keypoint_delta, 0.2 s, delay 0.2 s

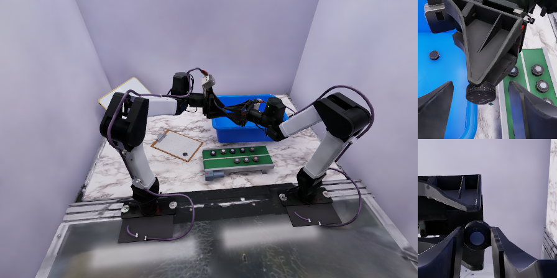R 83 485 695, -86 -6 50, -9 100 -3, 28. L 61 469 687, 99 10 6, 6 -1 -100, 56. Camera 710, 0 68 73, 100 0 0

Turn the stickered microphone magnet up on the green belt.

R510501498493521494499494496 L463500488503510511490521518
